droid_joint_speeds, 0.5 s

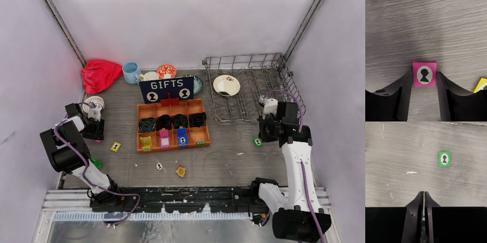R joints -9 54 56 -59 -10 -15, 214 -313 194, 56 9 -82, 18 -98 1, 0. L joints 27 99 52 -23 15 35, 302 435 17, 40 -7 -91, -18 -98 0, 33. Camera -167 -5 978, 50 1 -87, -1 -100 -2

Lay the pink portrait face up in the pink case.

[0.00, 0.00, 0.00, 0.00, 0.00, 0.00, 1.00, -0.29, -0.12, 0.32, -0.47, -0.14, -0.34, 1.00]
